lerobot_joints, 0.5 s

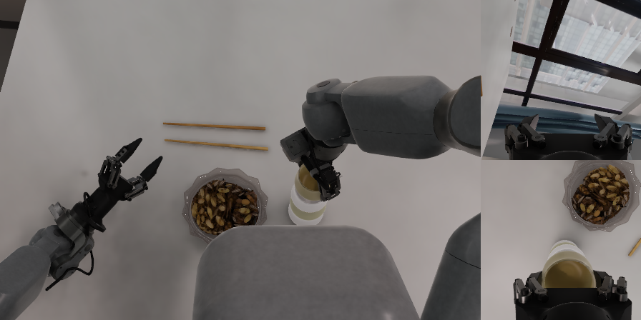R joints 62 72 -125 100 51 -11 -40, 450 -140 178, 0 0 -100, 87 50 0, 76. L joints 36 -41 37 -65 -138 30 58, 524 185 183, 69 -68 25, 1 36 93, 89. Camera -45 6 1373, 42 0 -91, -1 -100 0
{"right_j1.pos": 62.5, "right_j2.pos": 72.5, "right_j3.pos": -125.3, "right_j4.pos": 99.5, "right_j5.pos": 51.5, "right_j6.pos": -10.7, "right_j7.pos": -40.3, "right_grip.pos": 85, "left_j1.pos": 36.3, "left_j2.pos": -40.9, "left_j3.pos": 37.4, "left_j4.pos": -65.0, "left_j5.pos": -138.4, "left_j6.pos": 30.1, "left_j7.pos": 58.0, "left_grip.pos": 99}

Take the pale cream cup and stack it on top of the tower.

{"right_j1.pos": 60.2, "right_j2.pos": 73.0, "right_j3.pos": -125.3, "right_j4.pos": 98.8, "right_j5.pos": 51.4, "right_j6.pos": -11.1, "right_j7.pos": -38.7, "right_grip.pos": 40, "left_j1.pos": 36.2, "left_j2.pos": -40.8, "left_j3.pos": 37.5, "left_j4.pos": -65.0, "left_j5.pos": -138.5, "left_j6.pos": 30.0, "left_j7.pos": 58.1, "left_grip.pos": 100}
